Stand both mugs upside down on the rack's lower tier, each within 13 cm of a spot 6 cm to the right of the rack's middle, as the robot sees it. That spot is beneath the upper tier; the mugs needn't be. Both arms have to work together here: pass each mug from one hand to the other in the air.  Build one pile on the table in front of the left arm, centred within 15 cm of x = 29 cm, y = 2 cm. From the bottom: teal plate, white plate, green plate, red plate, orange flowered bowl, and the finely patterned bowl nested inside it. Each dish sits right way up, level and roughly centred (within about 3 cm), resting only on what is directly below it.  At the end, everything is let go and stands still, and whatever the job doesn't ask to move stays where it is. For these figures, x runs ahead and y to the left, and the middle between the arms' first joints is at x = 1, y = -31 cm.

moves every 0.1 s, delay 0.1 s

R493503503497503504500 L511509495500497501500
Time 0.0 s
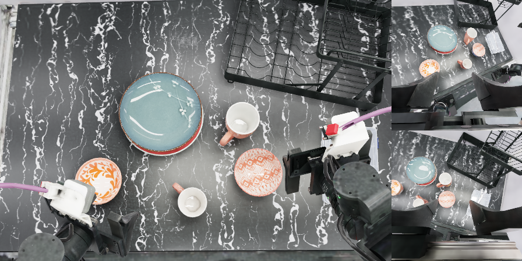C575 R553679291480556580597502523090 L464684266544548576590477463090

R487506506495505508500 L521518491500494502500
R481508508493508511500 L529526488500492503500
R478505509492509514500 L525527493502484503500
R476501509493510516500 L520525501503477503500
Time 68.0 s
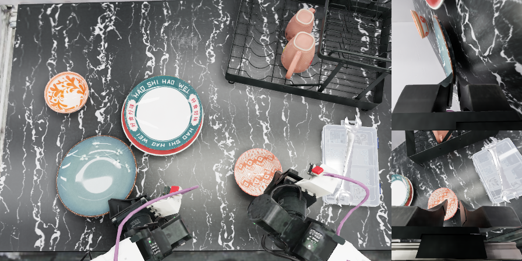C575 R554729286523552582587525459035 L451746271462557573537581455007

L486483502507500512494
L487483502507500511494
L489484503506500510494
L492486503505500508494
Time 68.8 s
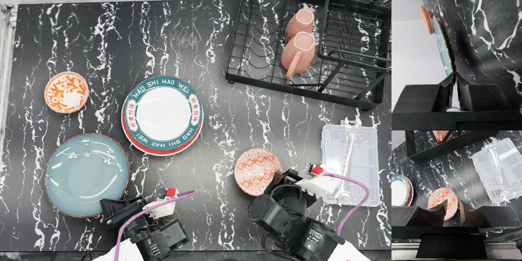C575 R554729286523552582587525459035 L447742272456549575528587460007

L502500501
L502501501
L502501501
L502501501
L502501501
L502501501
L502501501
L502501501
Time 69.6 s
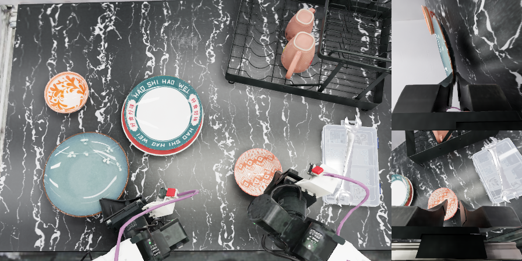C575 R554729286523552582587525459035 L447742272456548576528588461007

hold
hold
hold
hold
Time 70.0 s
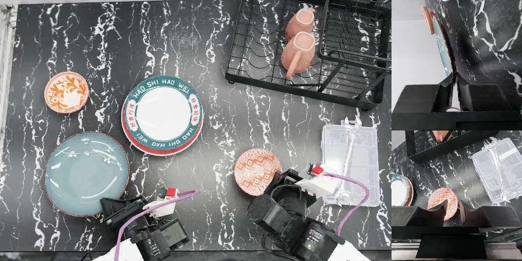C575 R554729286523552582587525459035 L447742272456548576529588461007

hold
L499513501501501502494
L498526501502501504494
L497530501502501504494
L494526499501501504494
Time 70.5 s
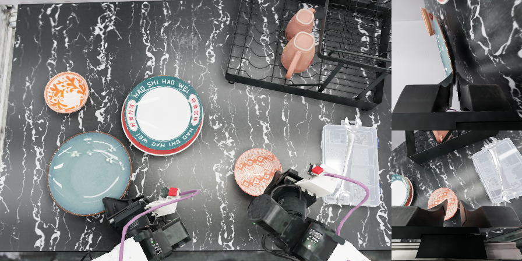C575 R554729286523552582587525459035 L447747272455547576527588461007

L496512500
L498504502503500500494
L496501500
L494501499501500503494
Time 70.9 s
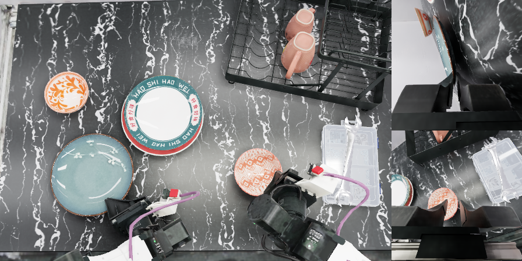C575 R554729286523552582587525459035 L448750273457547577529588462007

L494501498501501504516
L494501498501501504516
L494501498500500503514
L496507496496500500500
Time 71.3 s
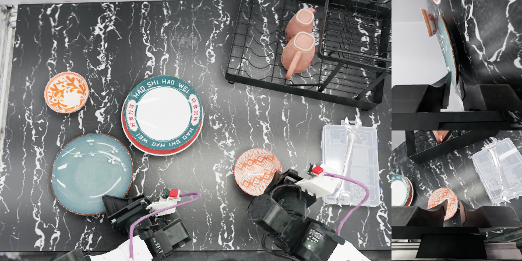C575 R554729286523552582587525459035 L447748273455541579524591466022

L498508496495500498500
L500508496495500498500
L501508497496500497500
L503507497496500496500
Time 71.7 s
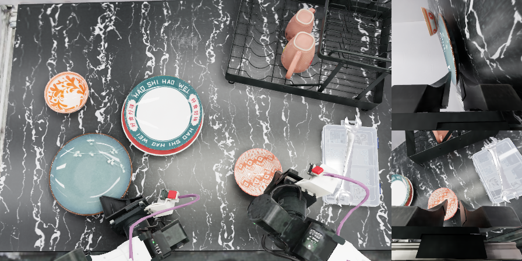C575 R554729286523552582587525459035 L446749273454541579523591465022

L502506498497499497500
L508500488497500497500
L512493480498500498500
L518487472
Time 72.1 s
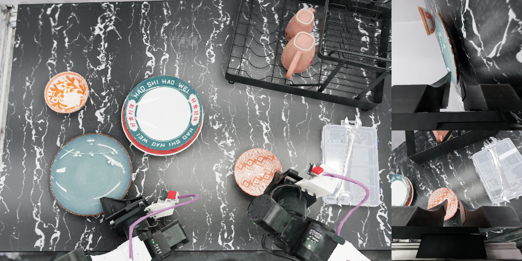C575 R554729286523552582587525459035 L447749271456544578524590462022

L519483469
L519472489499501500500
L519462510497505500500
L522465527496509500500
